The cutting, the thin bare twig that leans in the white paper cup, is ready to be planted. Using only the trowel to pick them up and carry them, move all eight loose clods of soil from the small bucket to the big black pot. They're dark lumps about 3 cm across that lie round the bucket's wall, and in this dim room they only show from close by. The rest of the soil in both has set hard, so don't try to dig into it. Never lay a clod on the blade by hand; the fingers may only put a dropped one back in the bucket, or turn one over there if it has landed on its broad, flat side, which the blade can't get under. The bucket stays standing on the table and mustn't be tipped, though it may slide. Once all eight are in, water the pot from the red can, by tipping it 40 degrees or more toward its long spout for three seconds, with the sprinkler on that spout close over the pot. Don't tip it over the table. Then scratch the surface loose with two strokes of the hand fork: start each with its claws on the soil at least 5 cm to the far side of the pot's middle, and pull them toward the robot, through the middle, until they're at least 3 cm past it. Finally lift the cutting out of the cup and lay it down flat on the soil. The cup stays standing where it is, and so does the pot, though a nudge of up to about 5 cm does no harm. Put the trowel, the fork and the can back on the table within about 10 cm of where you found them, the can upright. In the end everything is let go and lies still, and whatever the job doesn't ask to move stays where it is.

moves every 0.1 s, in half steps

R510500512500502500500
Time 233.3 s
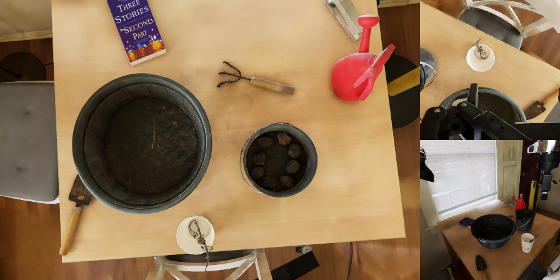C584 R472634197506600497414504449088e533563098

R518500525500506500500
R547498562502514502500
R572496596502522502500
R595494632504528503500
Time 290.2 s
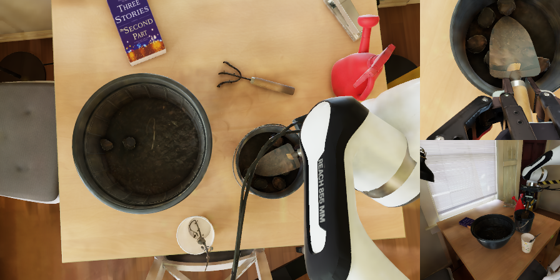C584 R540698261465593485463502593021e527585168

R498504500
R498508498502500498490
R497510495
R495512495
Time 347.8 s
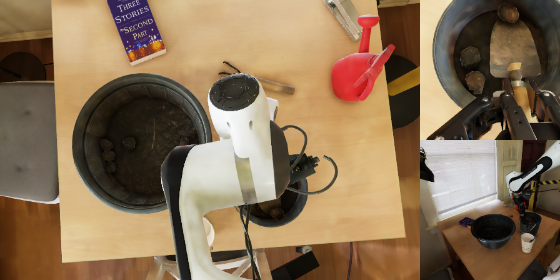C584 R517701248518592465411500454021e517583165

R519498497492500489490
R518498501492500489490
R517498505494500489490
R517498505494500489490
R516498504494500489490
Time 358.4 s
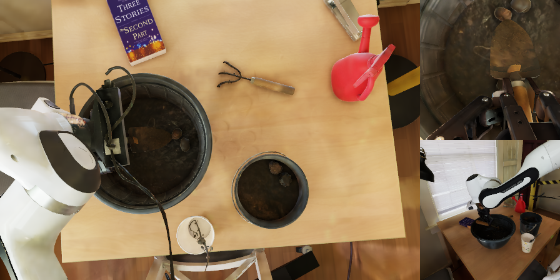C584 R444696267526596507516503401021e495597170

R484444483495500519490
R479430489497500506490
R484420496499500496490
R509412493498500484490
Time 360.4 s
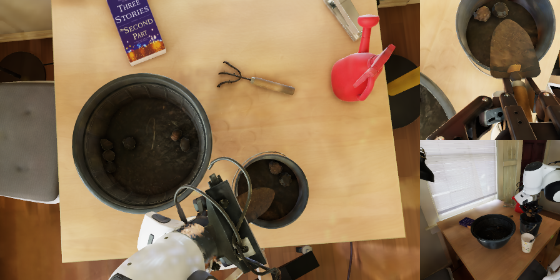C584 R503684228537591518545500410021e521563123

R525560520500496510490
R521554532498498512490
R520546540498500514490
R523534548498502510490
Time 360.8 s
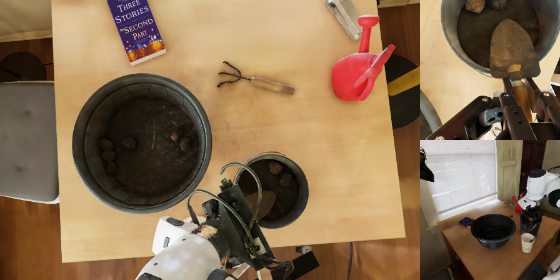C584 R506693226532593517546500411021e521563126

R525526550501502506490
R525518550504502501490
R526514553507500497490
R526512553507502495490
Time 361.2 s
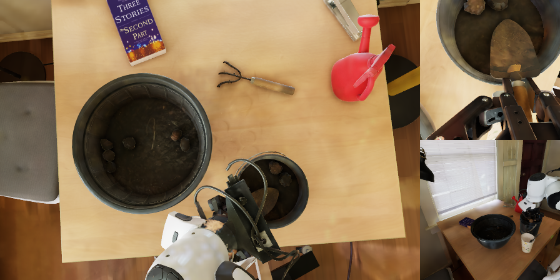C584 R509697227533593517547500412021e521564129

R527512551507504497490
R526510553507506495490
R528508553509506495490
R529508551509506495490
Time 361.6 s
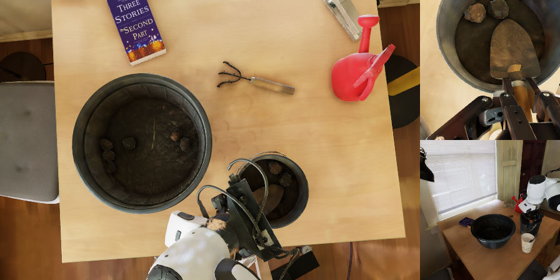C584 R511699228536591519548500412021e521565131

R525508550507506495490
R515500545509506493490
R506494541509506491490
R499488536507506493490
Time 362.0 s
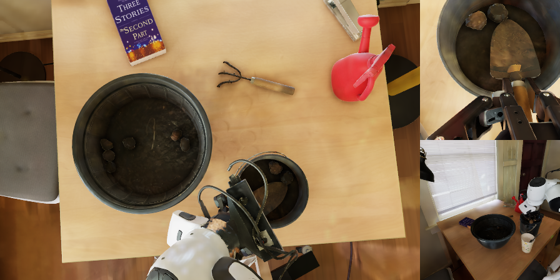C584 R512699229539589522548501412021e521565132

R489484531505506497490
R490482529500508500490
R488482526499508504490
R496486528497508508490
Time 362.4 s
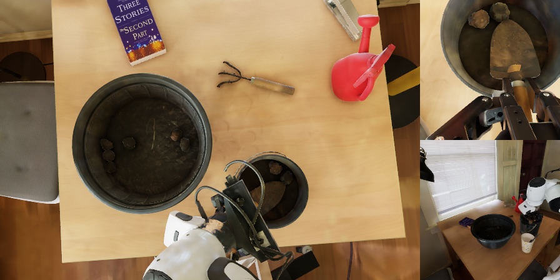C584 R511699230538589523548502412021e521565132

R503490531494506511490
R505490531495506509490
R507490533497504506490
R507490533499504504490
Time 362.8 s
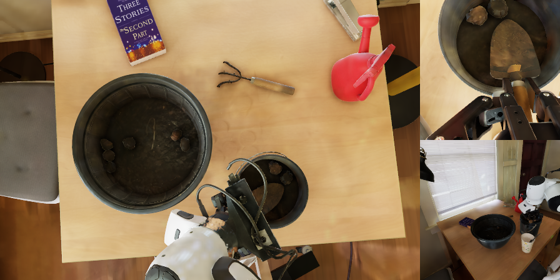C584 R511699229536591520547501412021e521565132

R507490535
R507490535
R507490535
R507492533
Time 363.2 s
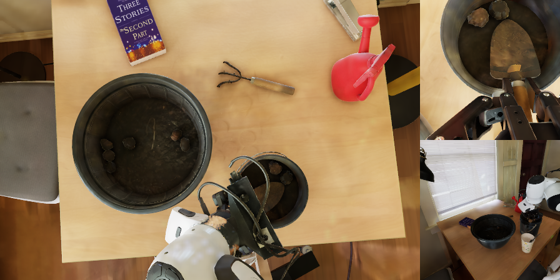C584 R511698231536591520546501411021e521565132

R504496527
R501500518
R499504508
hold
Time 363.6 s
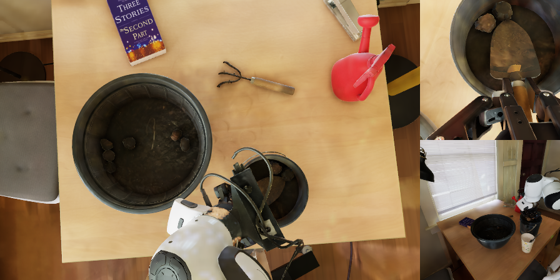C584 R512698234535592520545502411021e521565134

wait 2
R501496496
R501496496
R501496496
R501496496
R501496496
R503496496
R503496496
R503496496
R503496496
R503496496
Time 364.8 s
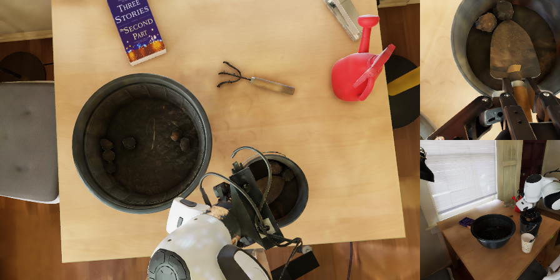C584 R511698234535592520546502411021e521565134

R503498496
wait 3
R495496493500500502490
R487490490499500506490
R486488486499494508490
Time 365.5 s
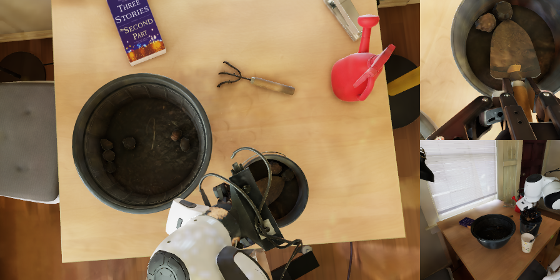C584 R511697233535592520546502411021e521565133

R487488480497488508490
R494492475497476508490
R498498473497468508490
R499504480499472508490
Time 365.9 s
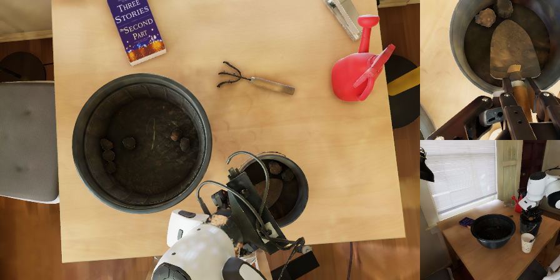C584 R511695231532592521555500416021e522564129

R500506488501480508490
R500510498503490505490
R501512506506494503490
R502514510506496501490
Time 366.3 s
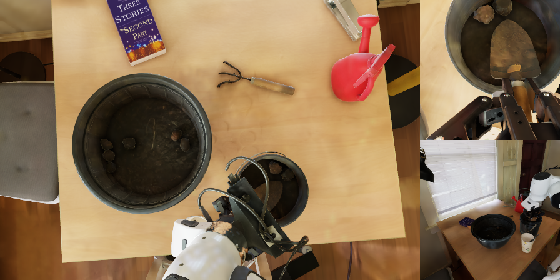C584 R512696229531592522560499420021e523564127

R504516515506496501490
R506518515508498503490
R505522517508500503490
R505526519506500503490
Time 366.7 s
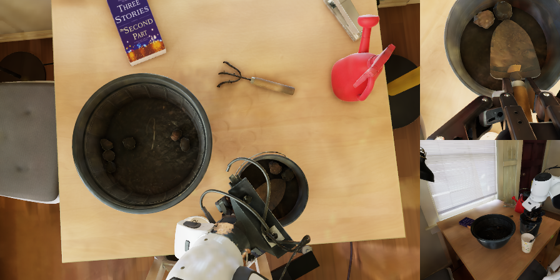C584 R514696229532592524561500421021e523564127

R503530519
R505530523
R508528528505502505490
R505520535505502505490
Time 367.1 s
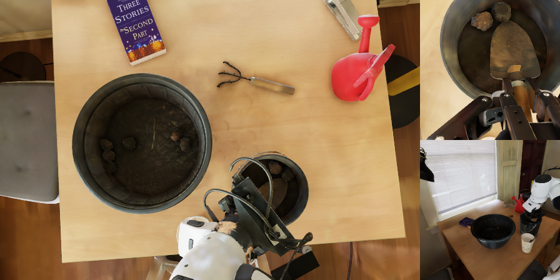C584 R516698230532591524561500421021e523564129

R500516540506502503490
R501512536506500503490
R505514533506500501490
R512514526506500501490
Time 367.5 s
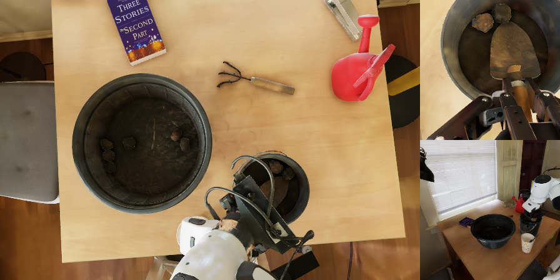C584 R516698231533591525561500421021e523564130

R517516521506502501490
R517516521506502501490
R513516518508502499490
R505516521508502499490
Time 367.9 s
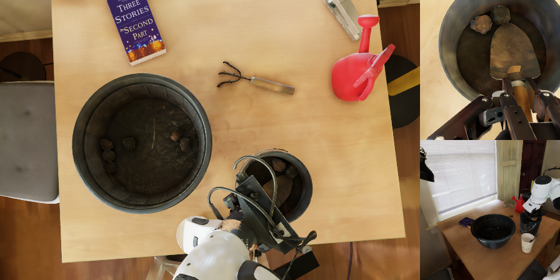C584 R518698231535590527561500421021e523564130

R498516524508502499490
R494516523506500501490
R494514523
R493514521
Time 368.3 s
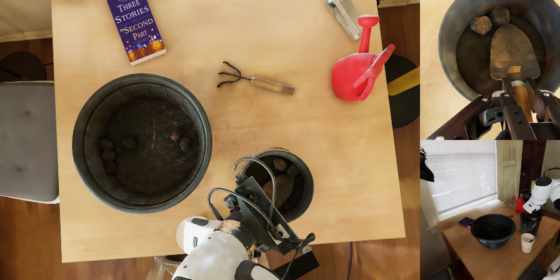C584 R519699232536589528561500421021e523564131

R493514521
R493514521
R493514521
R493512521
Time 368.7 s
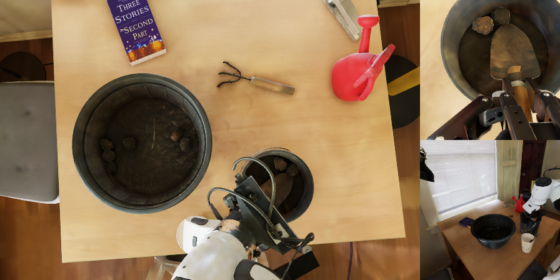C584 R518699233536589529561501421021e523565131

R495512517
R497510510
R497508504
R498504500
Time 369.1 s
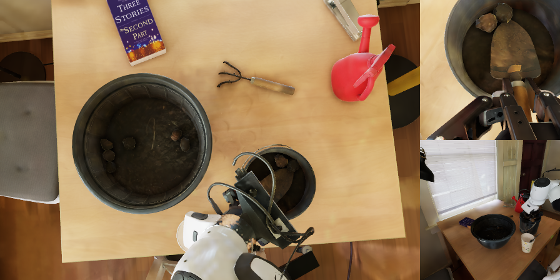C584 R518700235535589529561502421021e523565134

hold
R499502496
R499502496
R497496491497496504490
R494488487495490507490
R491480480490482513490
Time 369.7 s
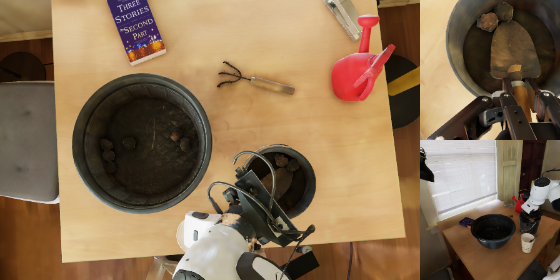C584 R518700235533590529562502422021e523565134

R490470472487478516490
R492468471490478515490
R497470467494482511490
R506480475499488506490
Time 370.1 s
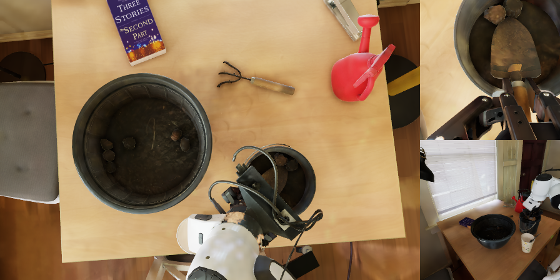C584 R517698235526593528569503427021e524565132

R511492479502492500490
R514496486502494498490
R517498493505496495490
R517500496507498495490
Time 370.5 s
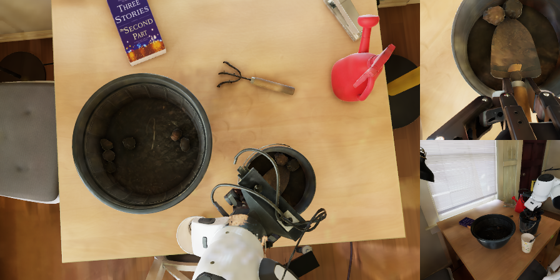C584 R518699235526592530571503429021e524565131

R516502498507500495490
R514498498507500495490
R512494498507502493490
R509488493509502493490
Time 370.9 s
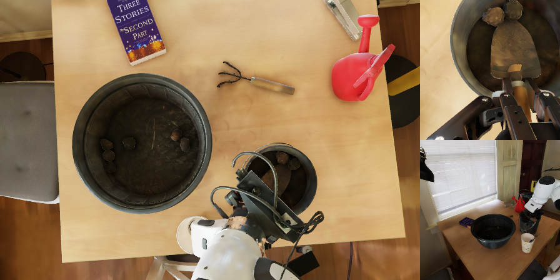C584 R519700236528590533571503430021e524565133

R503480490509502491490
R498476486507502495490
R493472479503502496490
R491472476498500500490
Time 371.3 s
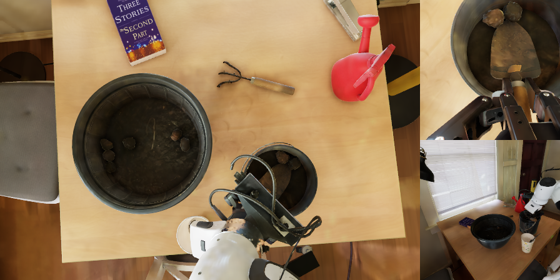C584 R519700236530589535571504430021e524565133

R490470474495500503490
R497476477493500505490
R503482482491500505490
R505484483493500503490
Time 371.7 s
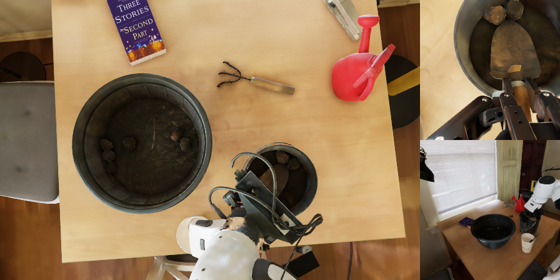C584 R518699236527590533571504429021e524565132

R507484483
R507484483
R505484483
R505484483
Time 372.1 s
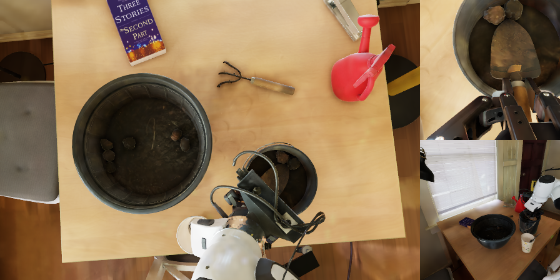C584 R518699236527591532571504429021e524565132

R503486482
R503488482
R500490486
R502494490
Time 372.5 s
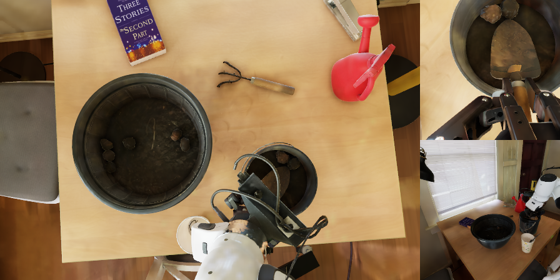C584 R518697234526591532571504430021e524564129

R501496496
hold
R502502502
R501504504
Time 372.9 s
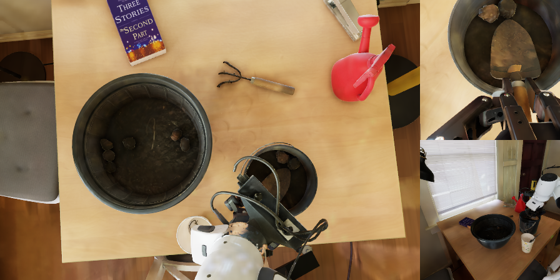C584 R519697233527591531571503429021e525564128

R501504504
R499504504
R499504504
R499504504
R499504504
R499504504
R499504504
R499502504
R499500506
R499500506
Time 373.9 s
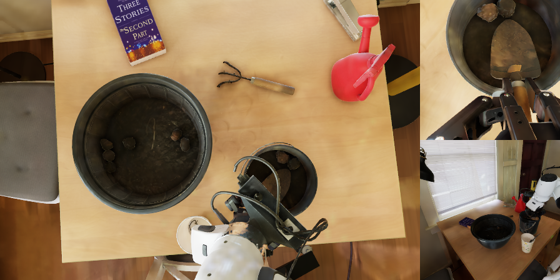C584 R519697233527591531571503429021e525564128

R499498506
R499498506
R499500504
hold
hold
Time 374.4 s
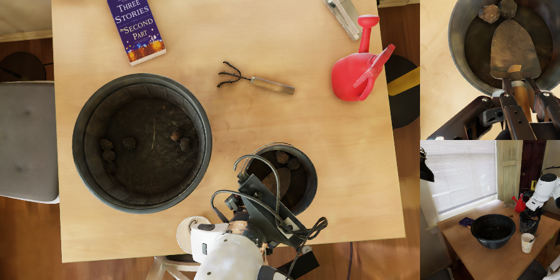C584 R519697233527591531571503429021e524564129

hold
R500500502497500504490
R501502504495500505490
R503506507495498505490
R507510509495498505490
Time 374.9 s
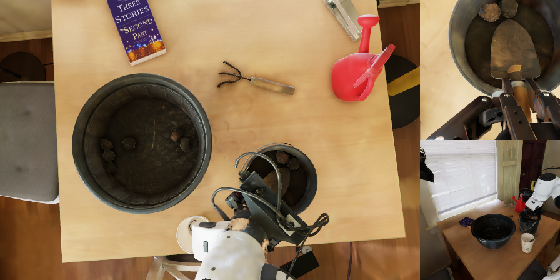C584 R519697234526592530571503429021e524564129

R510514512498500502490
R512514514
R512514516502500500490
R513512518504498499490
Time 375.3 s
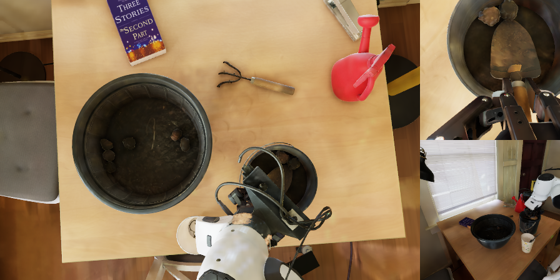C584 R520699236526592529571502429021e524565131

R509510520
R505508523
R507506519506502499490
R512506516506502499490
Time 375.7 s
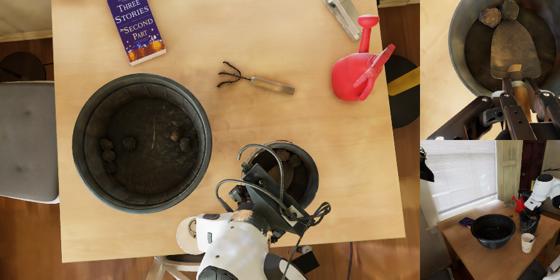C584 R521699237527592530571502430021e524565133

R519506509506502499490
R526506504506502499490
R524506504506502499490
R520506503507502497490
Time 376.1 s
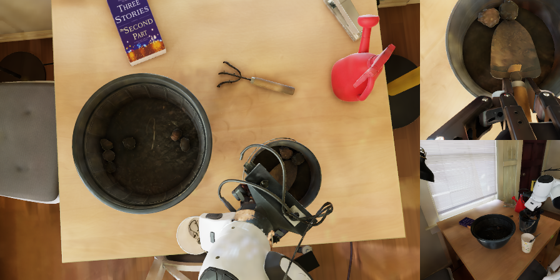C584 R523700238529591531572501430021e524565134

R511504506509502497490
R503504509509502497490
R503502509506502499490
R501500508
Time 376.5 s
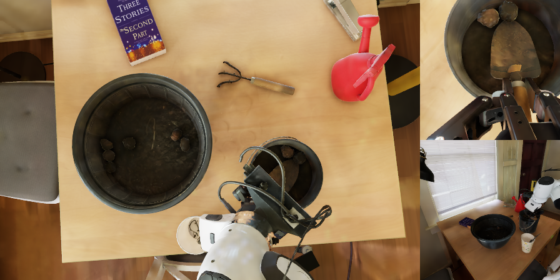C584 R523700238530589533571501430021e524565134

R501500508
R501500506
R501500506
R501500506
R501500506
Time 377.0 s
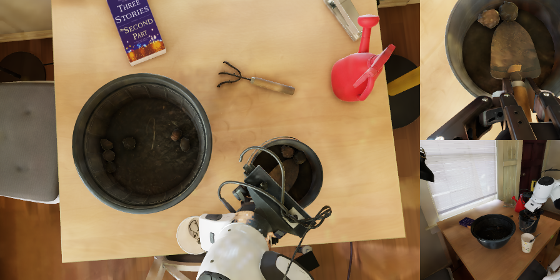C584 R523700238531589533571502430021e524565135

R501500504
hold
hold
hold
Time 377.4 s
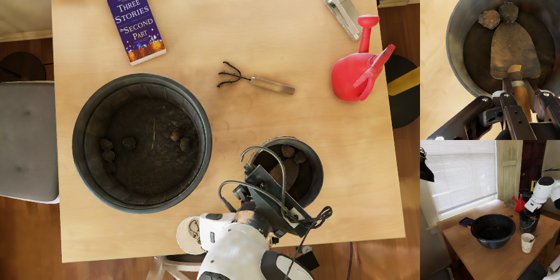C584 R524700239530589534571503430021e525566135

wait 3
R506500501500500502490
R512498502497500504490
R518496503495500505490
R522496503493498505490
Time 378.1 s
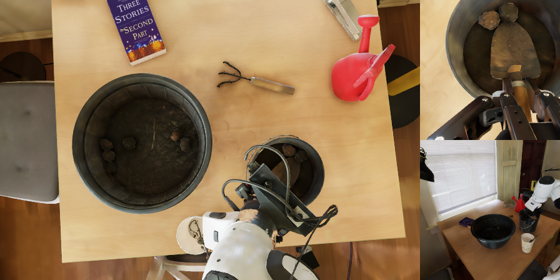C584 R525700240529589534571504429021e525566135

R517498505493498503490
R511500506
R503504509
R496504512498500500490
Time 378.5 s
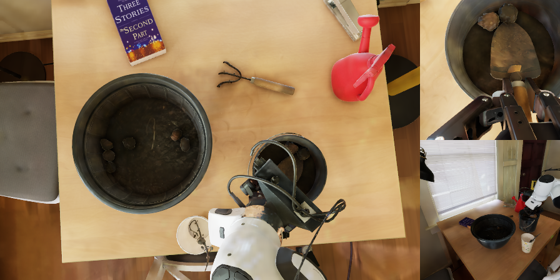C584 R527699241528590534571504430021e525566136

R494506515
R491506517
R494506511500500498490
R495506507
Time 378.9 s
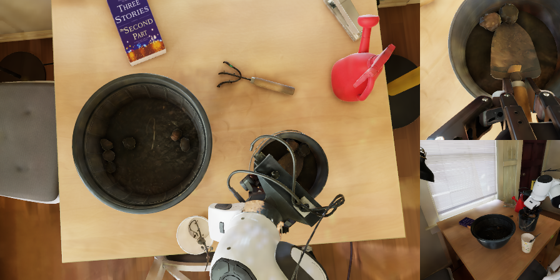C584 R527700243529590534571504430021e525566137

R500506498
R503506492
R503506492
R503506492
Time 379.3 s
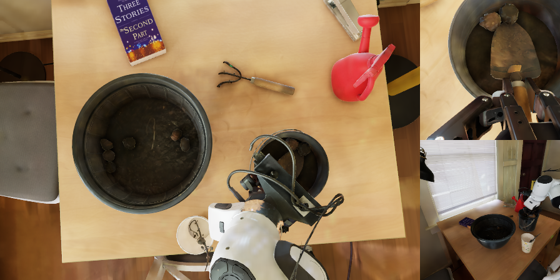C584 R527700244529589534571504430021e525566138

R501504492
R501504492
R501504492
R501504492
R501504492
R501504492
R499504492
R499504492
R499504492
R499504494
R497502493
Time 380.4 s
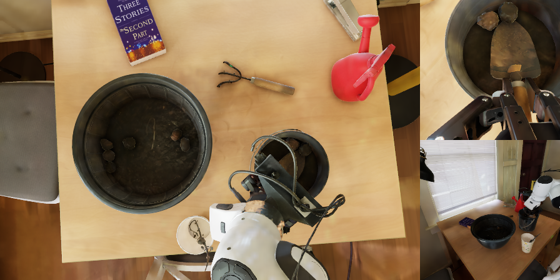C584 R527700243529589534571504430021e525566138

R497502495
R496500497
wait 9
R496492499500500498490
R496486499
R496480499503500496490
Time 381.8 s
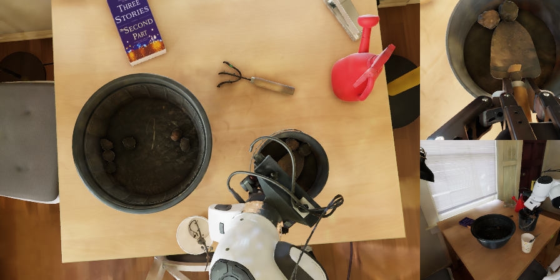C584 R527700243529589534571504430021e525566138

R498474500
R502474498
R506476499
R510478500
